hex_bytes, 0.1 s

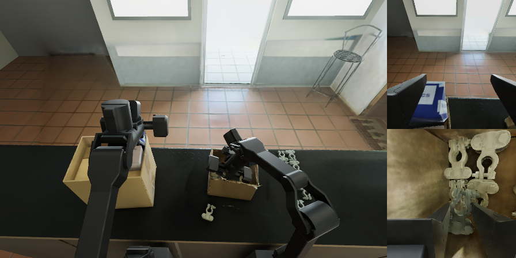R 111 713 380, -34 94 5, 93 34 -14, 23. L -171 415 433, 0 38 93, 100 1 -1, 86. Camera 797, -1 74 68, 100 1 0

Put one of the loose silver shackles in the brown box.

7FB817832800800800D88800800800800800800000
